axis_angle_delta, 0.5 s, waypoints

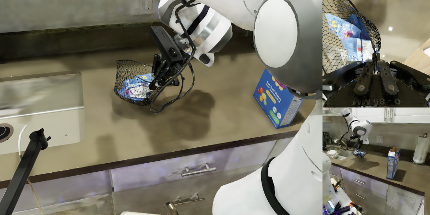R 432 276 148, -11 52 -85, -83 -52 -21, 4. Camera -235 218 734, 70 3 -71, 9 -100 5

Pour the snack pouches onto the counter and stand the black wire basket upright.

position: 2.2 5.3 1.7; rotation: 0.22 0.54 -0.81 26.9; gripper: 0.1
